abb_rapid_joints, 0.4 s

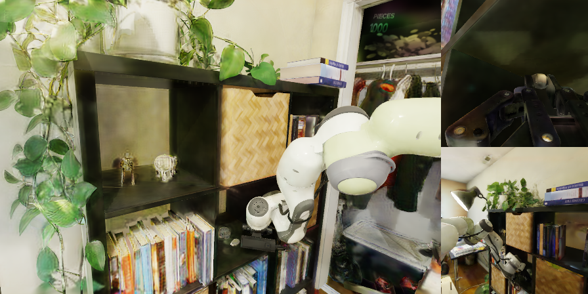R joints 39 87 -42 -86 -29 174 116, 695 -27 -687, 44 -53 -73, 76 65 -1, 21. Camera 79 696 -103, 77 -61 -19, -62 -79 3
MoveAbsJ [39.2,87.3,-42.4,-85.7,-28.8,174.0,115.7], vmax, fine, tool0;
g_MoveTo 20.9;

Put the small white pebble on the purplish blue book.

MoveAbsJ [47.7,76.5,-41.1,-102.2,-29.7,176.5,117.5], vmax, fine, tool0;
g_MoveTo 0.0;
